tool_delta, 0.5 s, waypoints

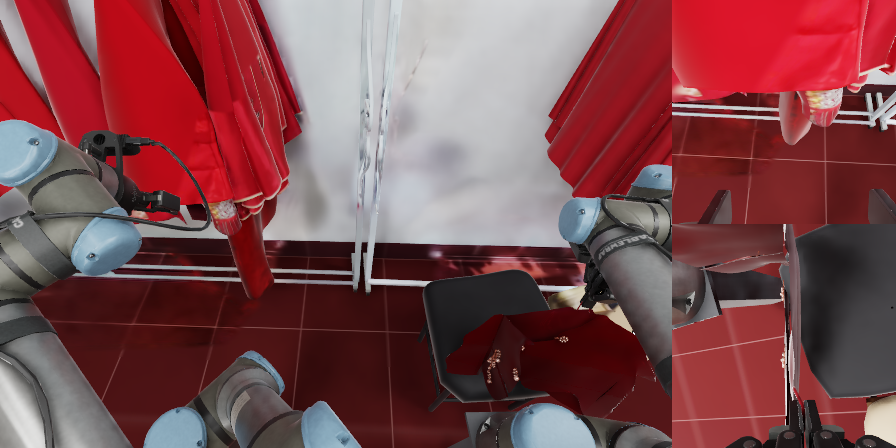R 551 725 347, -5 96 -27, 23 28 93, 5. L -377 517 454, -2 87 49, 100 1 2, 88. Camera 1106, -2 78 62, 100 2 0

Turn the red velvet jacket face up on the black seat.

R562683564553485472495
